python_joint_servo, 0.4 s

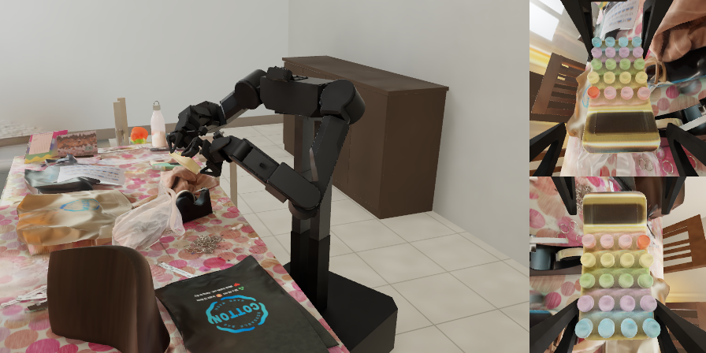R joints 19 58 -21 -129 -13 46 21, 431 -284 205, 72 46 -52, 65 -18 74, 68. L joints 43 -6 -55 106 5 -45 -39, 456 -176 212, 25 -87 -43, -64 19 -75, 99. Torso joints 80. Base. Camera 1553 1138 778, -70 -63 -34, -67 74 0
right.servo_j([0.328, 1.007, -0.359, -2.253, -0.232, 0.803, 0.371])
right.gripper.move(0.068)
left.servo_j([0.747, -0.104, -0.959, 1.855, 0.094, -0.793, -0.676])
left.gripper.move(0.099)
torso.move(0.080)
base.move(0.000, 0.000, 0.000)

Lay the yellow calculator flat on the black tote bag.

right.gripper.move(0.028)
left.servo_j([0.746, -0.090, -0.967, 1.835, 0.076, -0.788, -0.667])
